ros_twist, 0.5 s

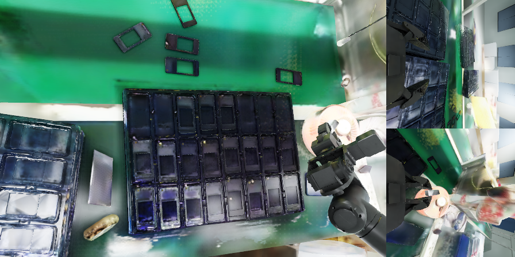R 204 -613 134, 24 -78 -57, -95 -30 1, 22. L 482 448 219, 76 -30 -58, -37 -93 -1, 92. Camera 341 80 845, 3 -37 -93, -37 -87 33

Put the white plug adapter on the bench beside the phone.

right_twist: {linear: {x: -0.057, y: 0.016, z: -0.005}, angular: {x: 0.00, y: 0.00, z: -0.13}}
right_gripper: {position: 0.004}
left_twist: {linear: {x: 0.000, y: 0.000, z: 0.000}, angular: {x: 0.00, y: 0.00, z: 0.00}}
left_gripper: {position: 0.092}
